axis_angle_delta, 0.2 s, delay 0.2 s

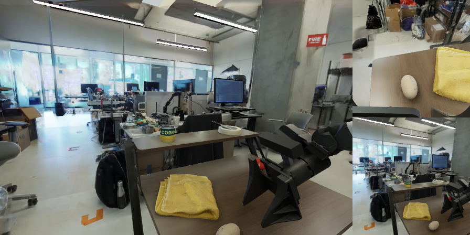R 575 164 65, 19 86 -46, 97 -22 -1, 64. Camera 361 471 342, 90 -40 -18, -40 -92 3

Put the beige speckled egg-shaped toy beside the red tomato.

position: 0.0 1.1 -0.5; rotation: 0.48 0.36 0.80 0.4; gripper: 6.4
